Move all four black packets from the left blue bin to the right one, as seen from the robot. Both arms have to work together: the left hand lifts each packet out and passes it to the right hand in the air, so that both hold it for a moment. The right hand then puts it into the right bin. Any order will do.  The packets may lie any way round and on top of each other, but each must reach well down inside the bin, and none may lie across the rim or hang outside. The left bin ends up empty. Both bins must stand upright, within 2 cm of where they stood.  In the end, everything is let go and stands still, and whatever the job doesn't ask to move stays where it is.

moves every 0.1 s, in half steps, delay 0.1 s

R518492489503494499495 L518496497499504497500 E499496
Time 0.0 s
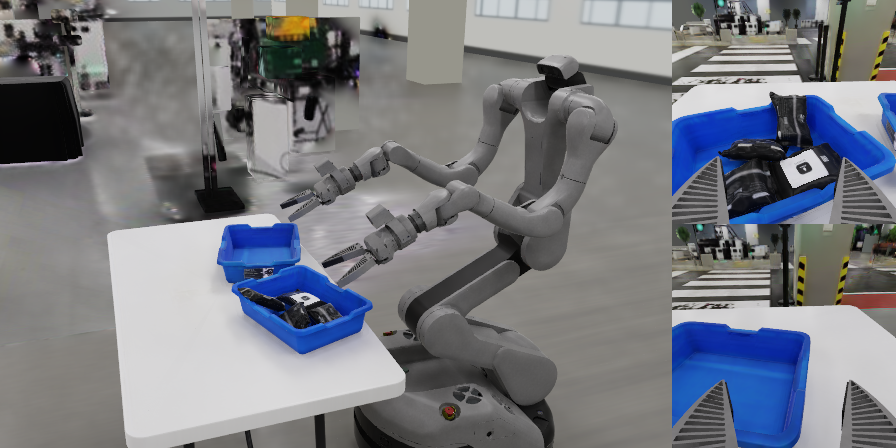C520 R457674748414544475473500596118e610653782 L495676633415545472469501595119e647654671 E500530

R537486476505486497495 L535492495496510492500
R570476458510470495492 L566490490493520483500
R593470446514458490492 L591486485488528477500
R598468450518452489494 L602484476486532472500
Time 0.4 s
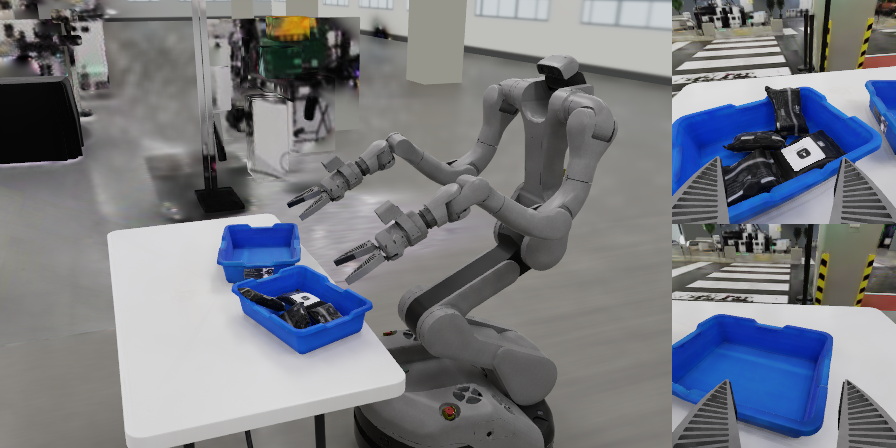C520 R467670740420548464457497590109e609654788 L504674633416550480481506598119e652651662 E500530

R593464452520448492500 L602488476485536470500
R585466458520448492500 L596486470483536469500
R579468463520450492500 L592488469480536470500
R574468465519450493500 L590488468480536470500
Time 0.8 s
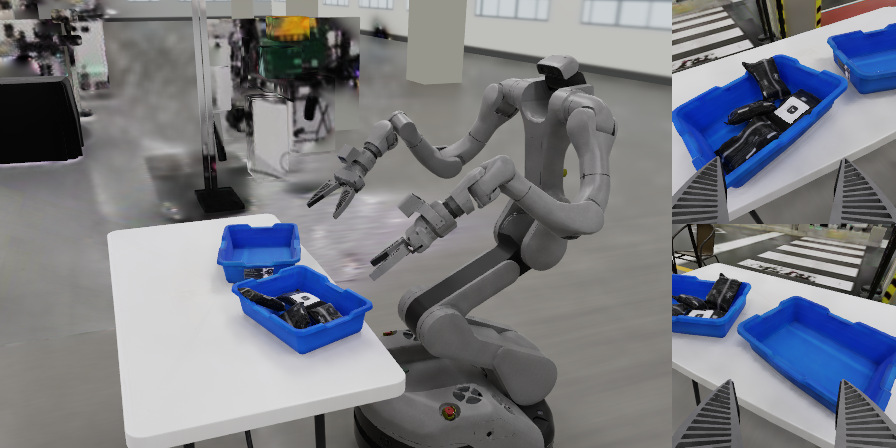C520 R489665727443560443426493566105e598650805 L524672631425566497510516598119e663635639 E500530

R572468465521448494500 L587488471482536471500
R570470464519448493500 L586486467482536471500
R566464465519450493500 L588488468482536471500
R572464458519450493500 L591486466483536474500
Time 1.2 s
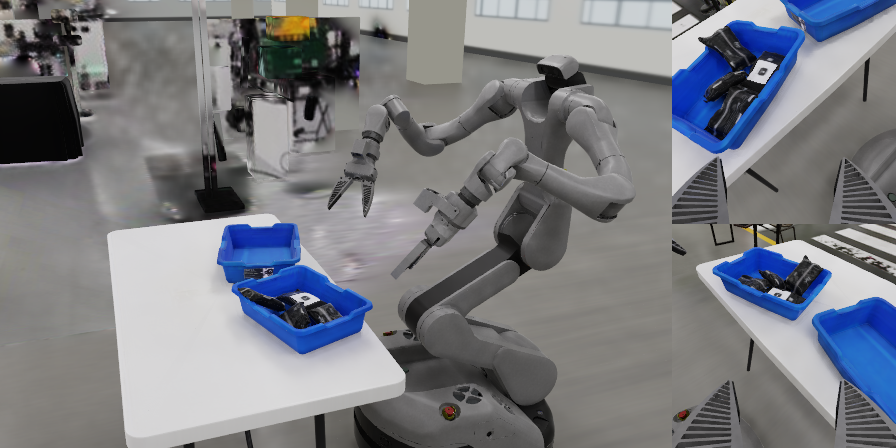C520 R509663717474572435405493531105e584635816 L543672629443581508541520589119e671611625 E500530

R574456452516450495500 L593486467483536474500
R580454446512452495500 L596490470483534474500
R585454439512454495500e447410468 L595488467485532476500
R569464449509466497500e459424470 L575492476488524484500e527434502
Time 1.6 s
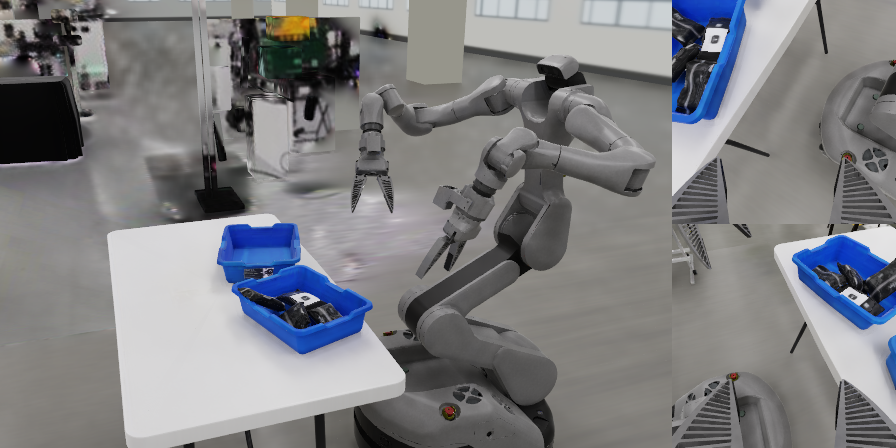C520 R529659706503580441400499494105e573619815 L563671625463592512567517573119e676592622 E500530

R535458463504480501500 L552494481493514489500e522450505
R519478479502490501500 L526496490496506494500
R507490490 L506496496
hold
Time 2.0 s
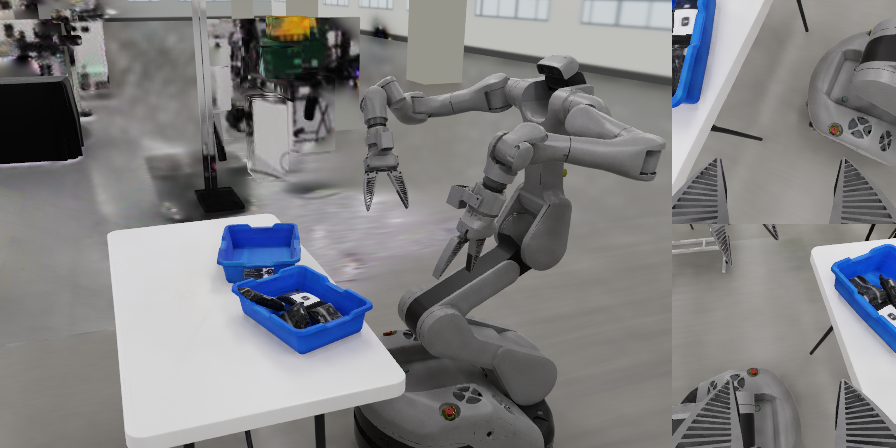C520 R537654700511582444402500481105e568610810 L572671622470595511574515566119e680584622 E500530

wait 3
B505500499
B510500499
B514500500
B518500500
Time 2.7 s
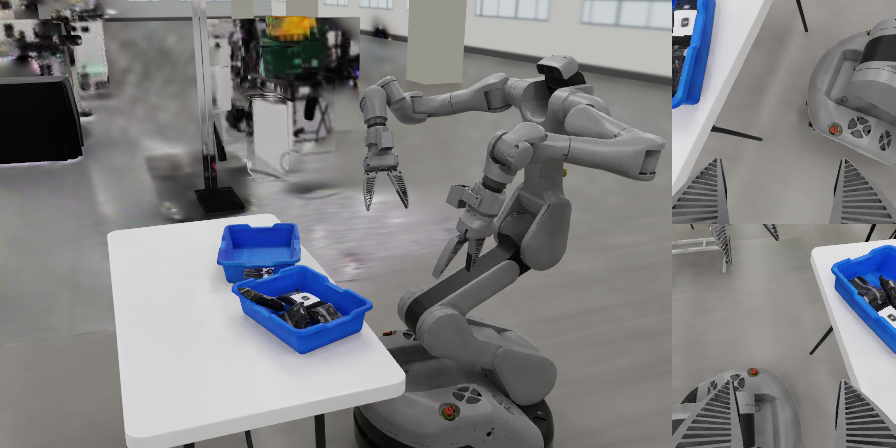C520 R536654700511582445402500481105e567610810 L572670622470595511574515566119e679584622 E500530

B520499500
B521499500
B521499500
B521499500
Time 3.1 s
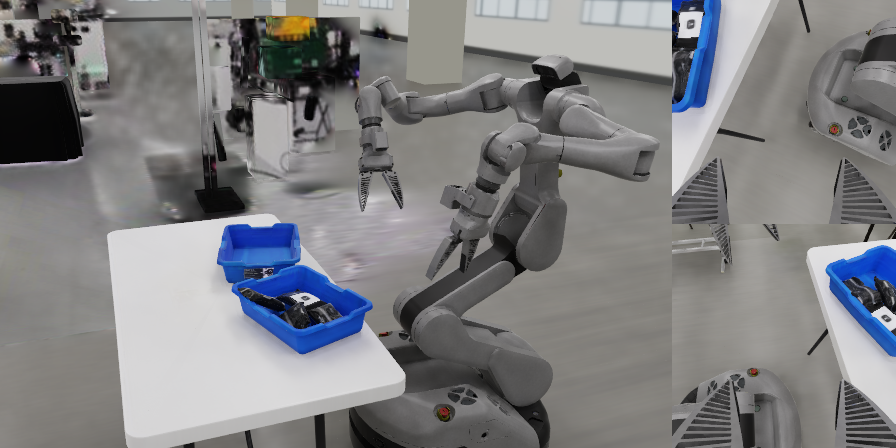C520 R533654699511582445402500481105e563610809 L568670621470595511574515566119e676584621 E500530

B521499500
B521499500
B521499500
B521499500
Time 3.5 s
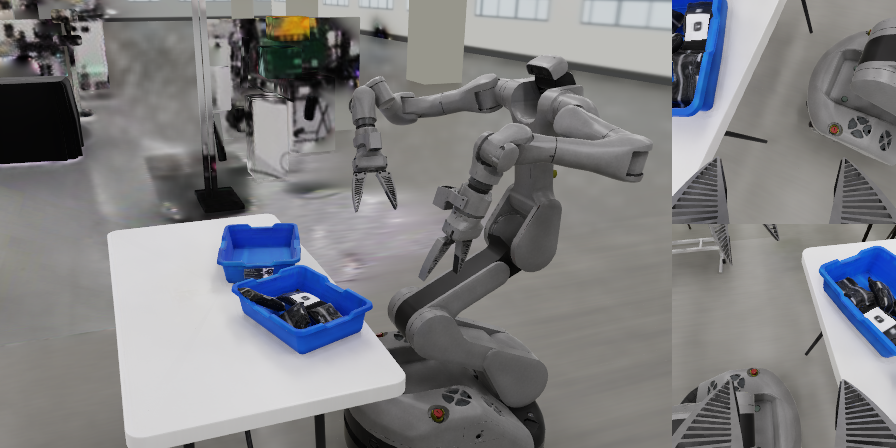C520 R528654697511582445402500481105e558610807 L563670619470595511574515566119e670584619 E500530

B521499500
B521498500
B521498500
B521498500
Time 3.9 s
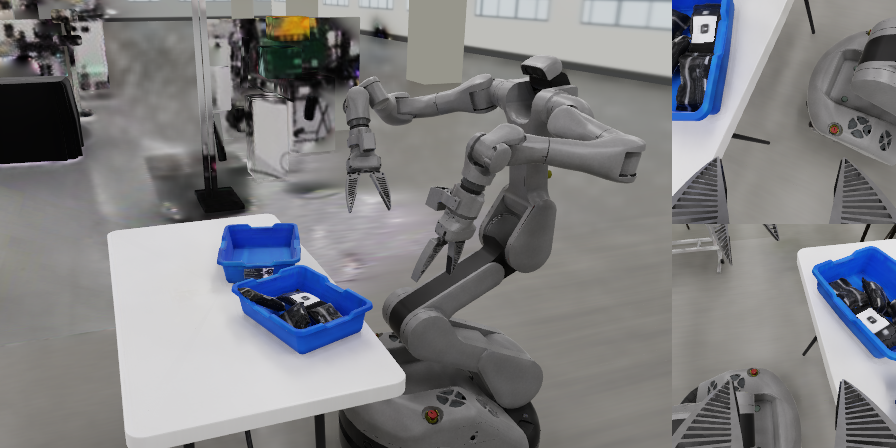C520 R523654695511582445402500481105e554610806 L558670617470595511574515566119e666584618 E500530

B521498500
B521498500
B521498500
B521498500
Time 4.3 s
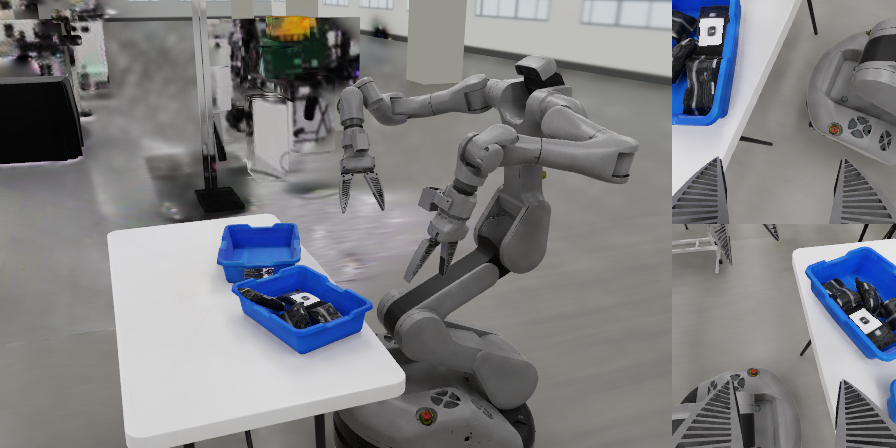C520 R519654694511582445402500481105e550610804 L554670616470595511574515566119e662584616 E500530

B522498500
B522498500
B522498500
B521498501
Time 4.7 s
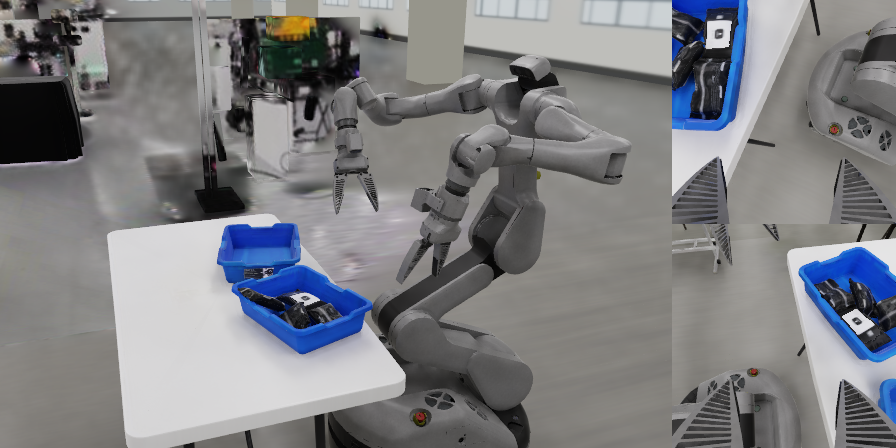C520 R514654693511582445402500481105e544610803 L549670615470595511574515566119e656584615 E500530

B521498501
B521498500
B521498500
B521498500
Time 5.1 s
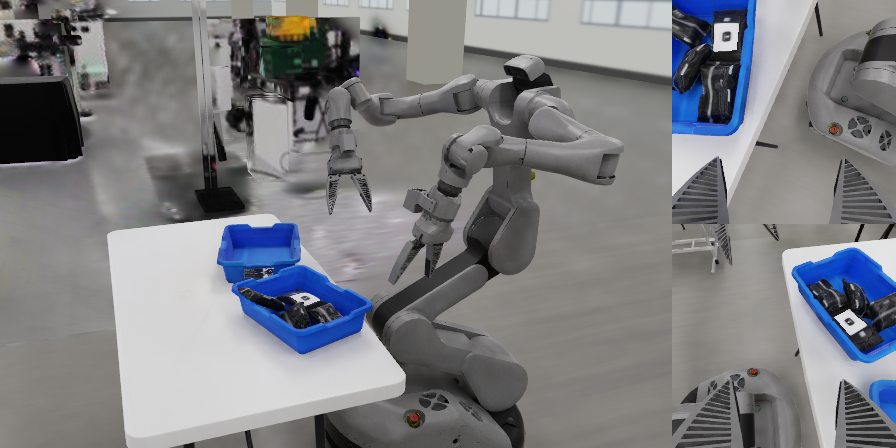C520 R509654691511582445402500481105e540610802 L544670613470595511574515566119e652584614 E500530

B521498500
B521498500
B521498500
B521498500
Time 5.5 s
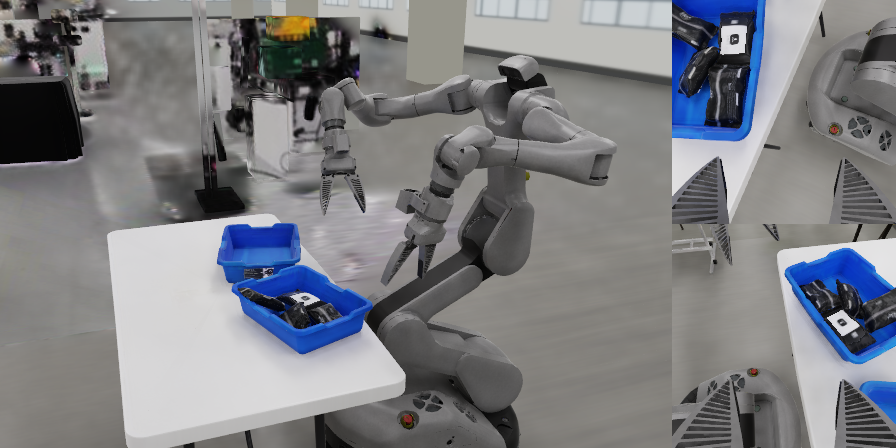C520 R504654690511582445402500481105e535610800 L539670612470595511574515566119e647584612 E500530

B521498500
B521498500
B521498500
B521498500
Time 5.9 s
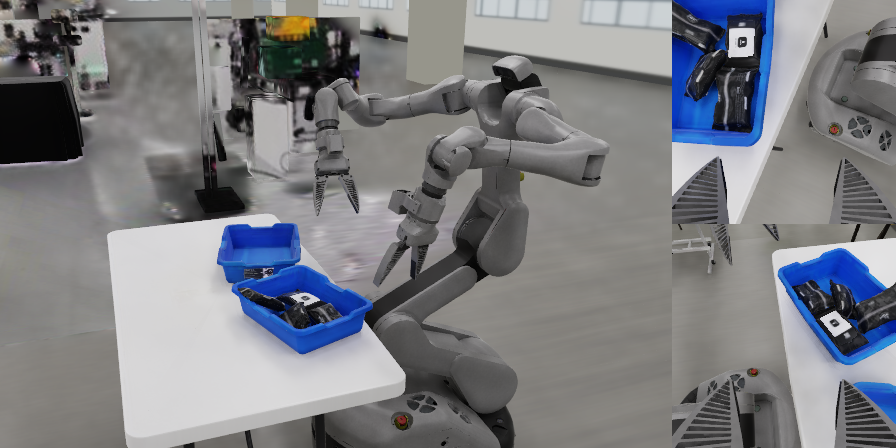C520 R500654689511582445402500481105e530610799 L535670610470595511574515566119e643584611 E500530

B521498500
B521498500
B521498500
B521498501
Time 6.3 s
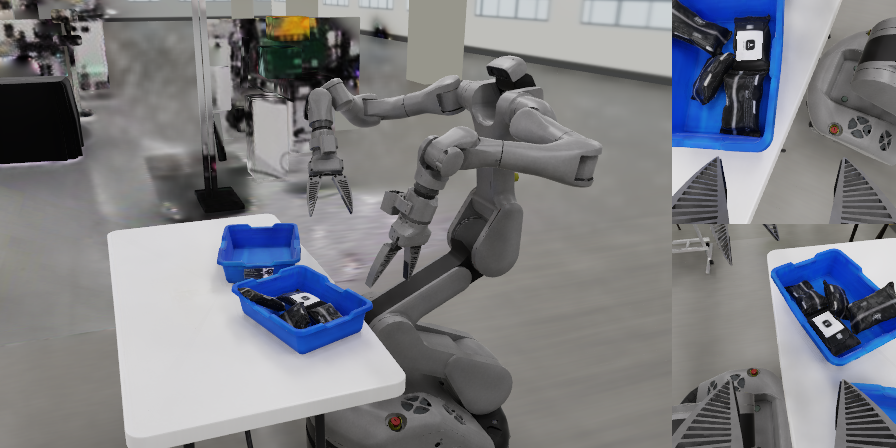C520 R495654687511582445402500481105e526610797 L530670609470595511574515566119e638584609 E500530

B521498501
B521498500
B521498500
B521498500
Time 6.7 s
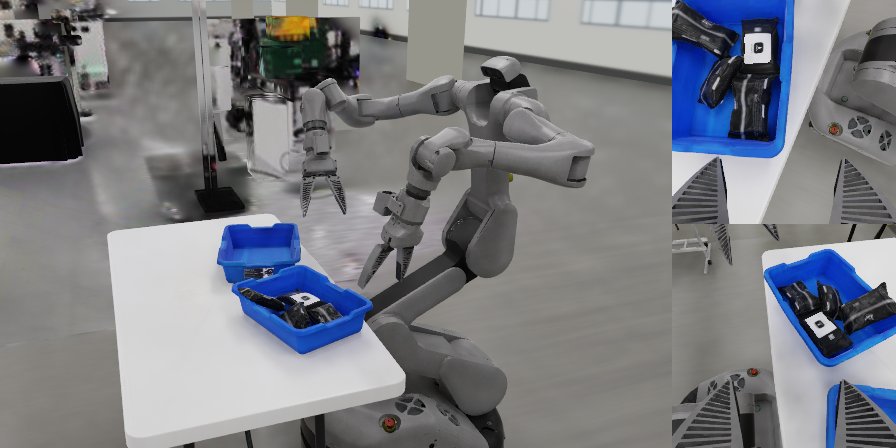C520 R491654686511582445402500481105e521610796 L526670608470595511574515566119e633584608 E500530

B521498500
B522498500
B522498500
B522498500
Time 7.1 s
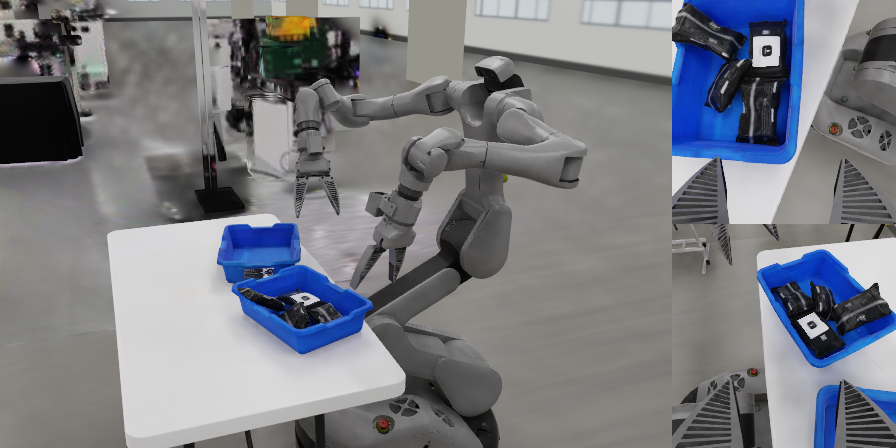C520 R486654684511582445402500481105e516610795 L521670606470595511574515566119e629584607 E500530

B521498501
B521498500
B521498500
B521498500
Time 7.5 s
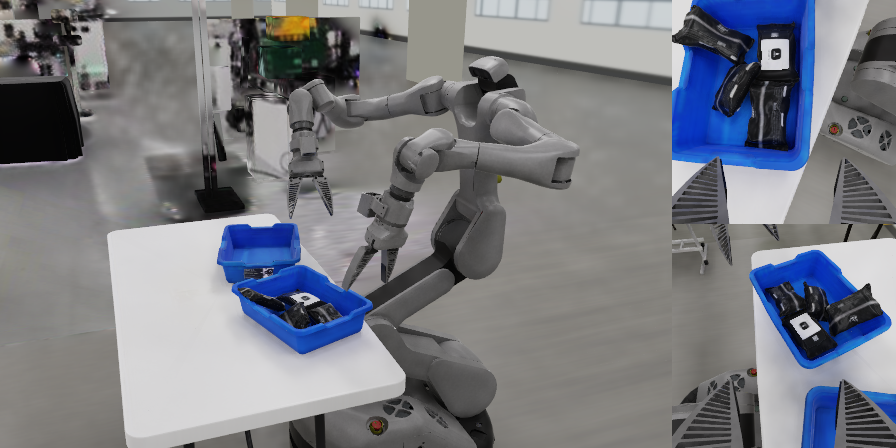C520 R482654683511582445402500481105e512610793 L517670605470595511574515566119e624584605 E500530

B521498501
B521498501
B521498500
B521498500
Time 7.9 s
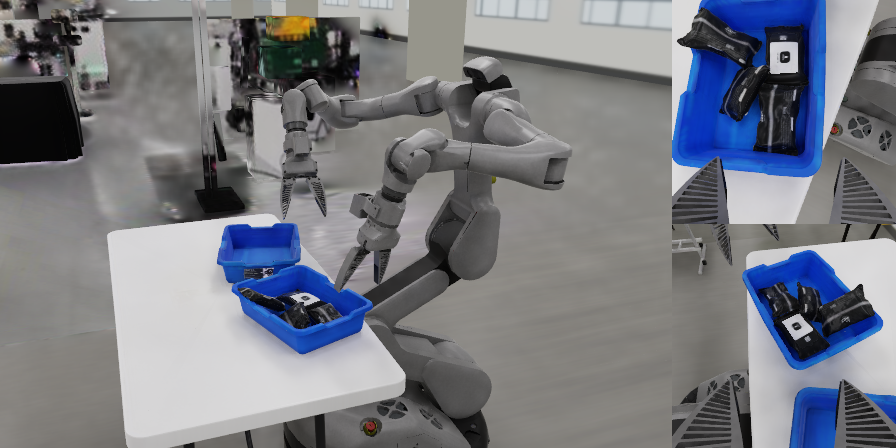C520 R476654682511582445402500481105e507610792 L512670603470595511574515566119e619584604 E500530

B521498501
B521498501
B516498500
B511498500
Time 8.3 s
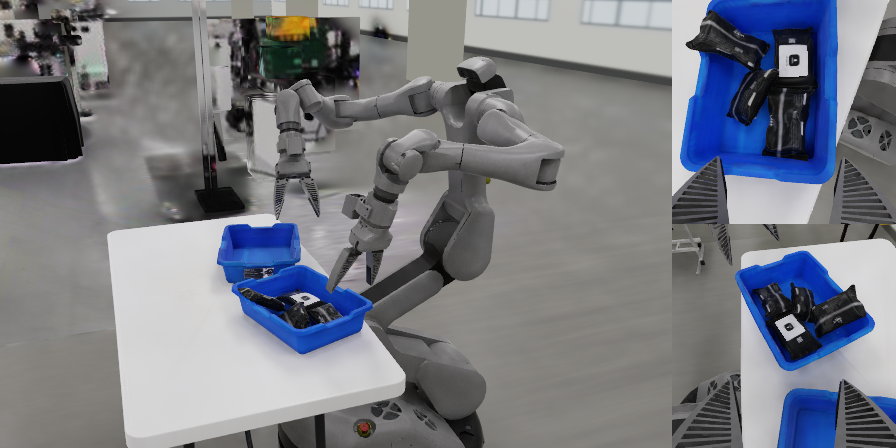C520 R472654680511582445402500481105e503610791 L508670602470595511574515566119e615584603 E500530

B507498500
hold
hold
hold
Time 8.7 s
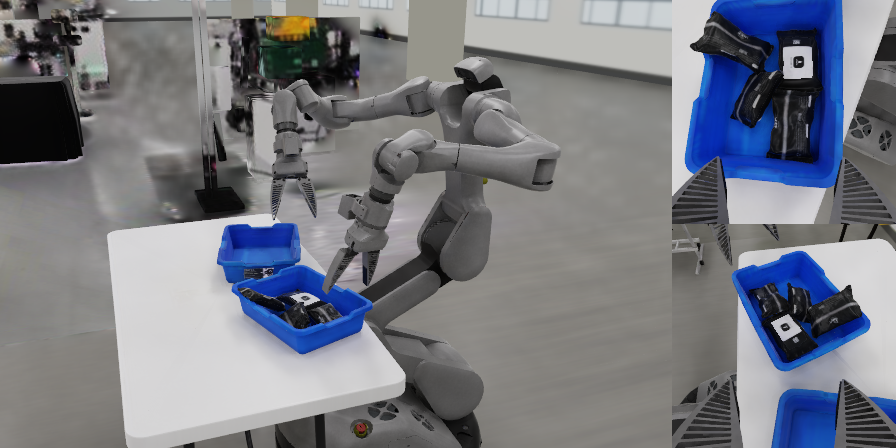C520 R470654680511582445402500481105e501610790 L505670602470595511574515566119e613584602 E500530

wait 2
L495524503510504501495
L491546503518508502495
L487572508532510500492
L482584515542514501492
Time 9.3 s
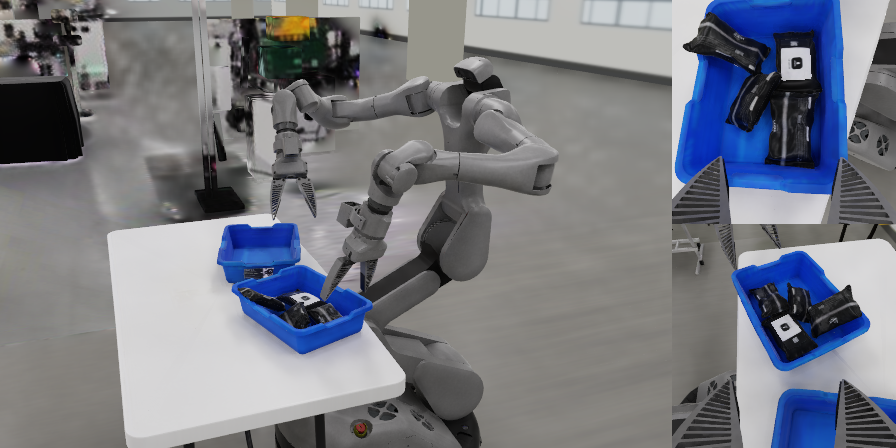C520 R470654680511582445402500481105e500610790 L504677602471593521576510564113e611588602 E500530

L474570517528510503492
L471550518511504504492
L479538519504500501492e477510501
L486534517502500501492e483500501
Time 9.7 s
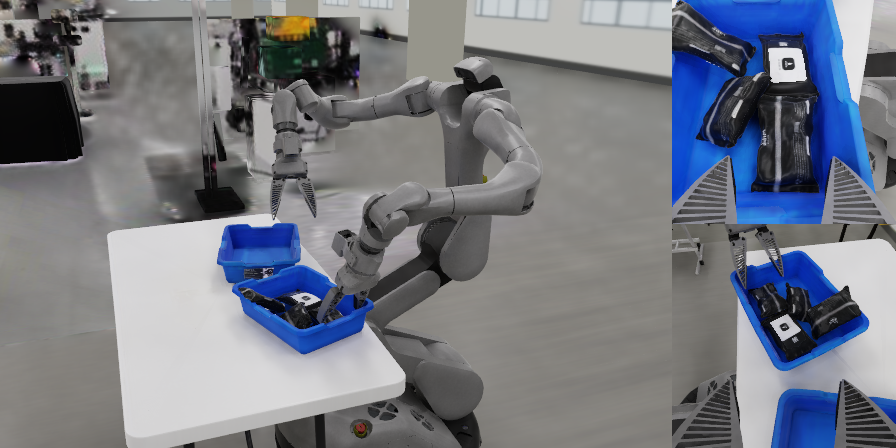C520 R470654680511582445402500481105e500610790 L501692606473588538580499560098e603598602 E500530

L483518507501500503493
L484522510
L487526513500500500492
L490528511500500500495
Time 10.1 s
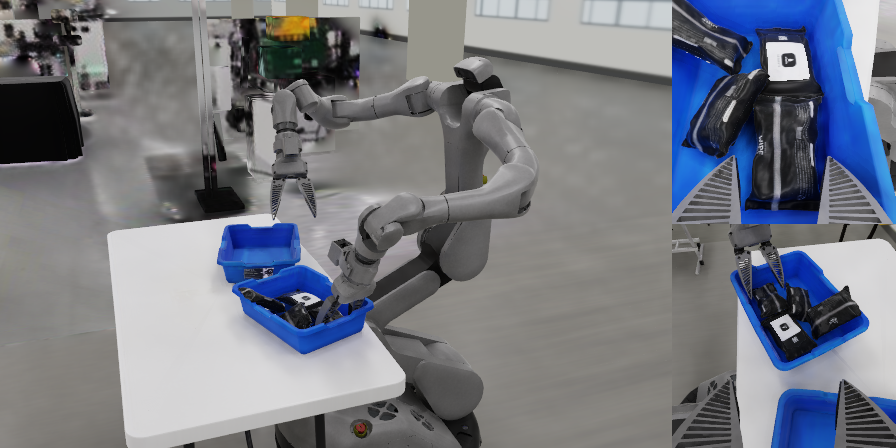C520 R470654680511582445402500481105e500610790 L498697608472588538580499560087e600599602 E500530

L494516506500498500492
L497506501499498502492e498490499
L500502500500500500492e499488497
L499496497500500500492
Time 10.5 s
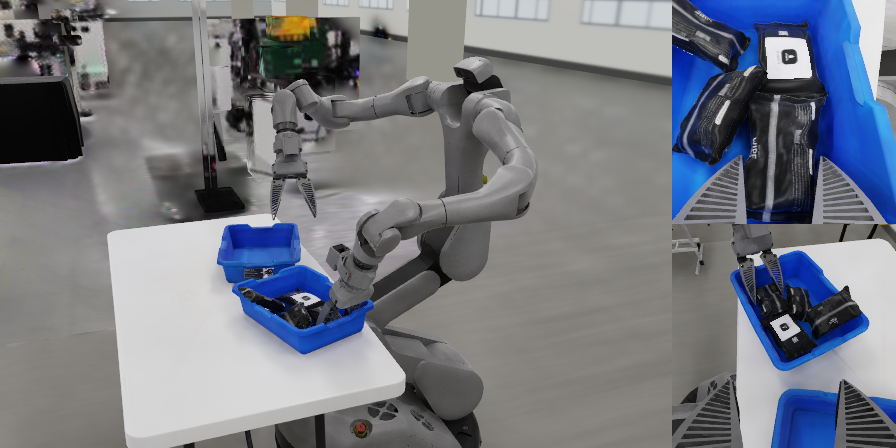C520 R470654680511582445402500481105e500610790 L498700609472588538580499560075e599600602 E500530

L496496499499500502492
L498498499500500500492
L500500500500500500495
L499500497500500500495
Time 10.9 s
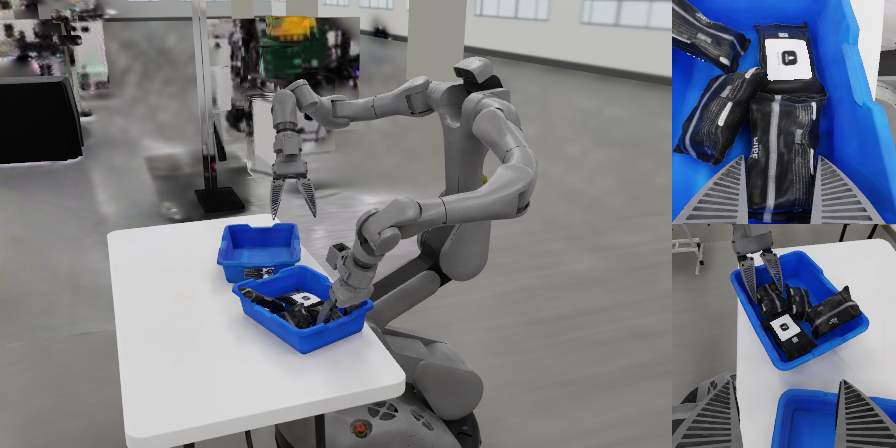C520 R470654680511582445402500481105e500610790 L497700609472588538580500560072e599599602 E500530

L501500498500500500506
L500500500
hold
hold
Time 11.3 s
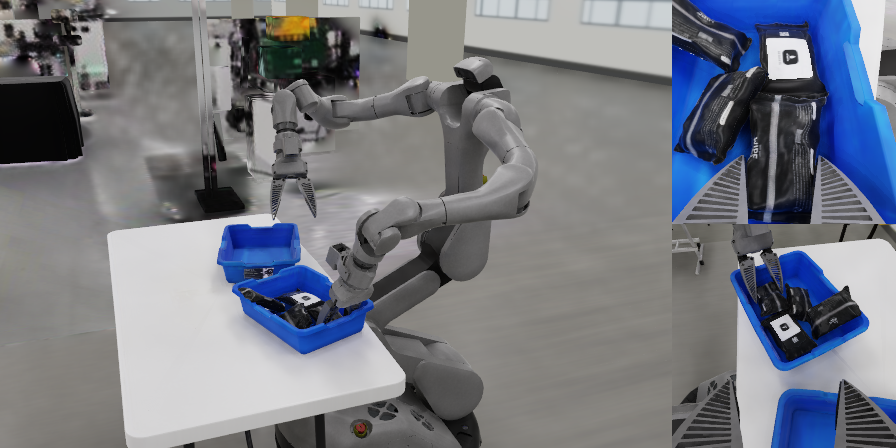C520 R470654680511582445402500481105e500610790 L497700609472588538580500560072e599599602 E500530

R500502500 L501478498
R497502501 L503456497
R497502501500498500500 L502416492
R497504501e494476513 L505390491500502500500
R495502503500496500500e493470517 L496386507500506500500
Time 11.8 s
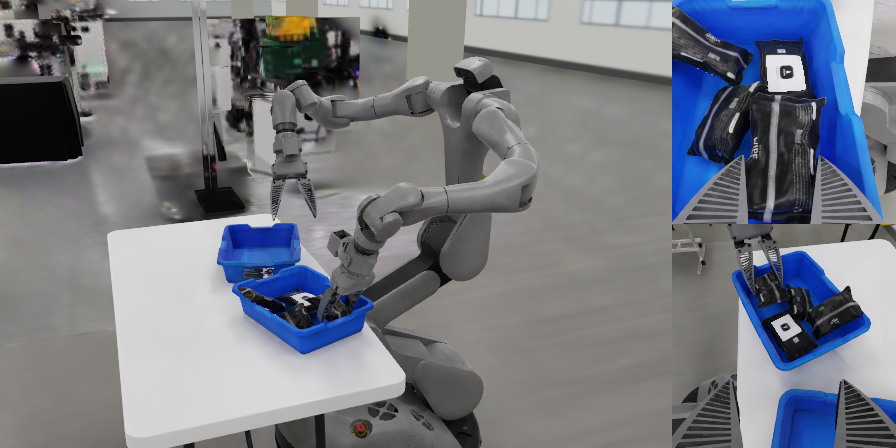C520 R471655679513582445402501479105e500610790 L498688609473588539581499559072e601594601 E500530

R482490505 L486394523501510503500
R486494504499496502500 L459410554500514506500
R495502503501494498500 L437430583499516510500
R492502504500494500500 L438466614503520505500
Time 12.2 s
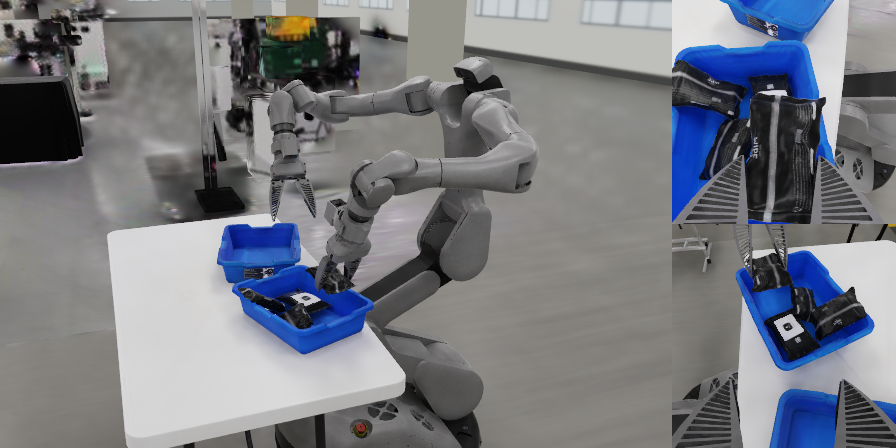C520 R470655680514582445403501476105e499606792 L495672617476588542585499552072e598585601 E500530

R493500502500494500500e494474506 L443488623503522503500
R493502502e494470506 L438486625503520503500
R483490501499498504500 L442492628501520503500
R489496503499496502500 L442492626501518503500e419496524
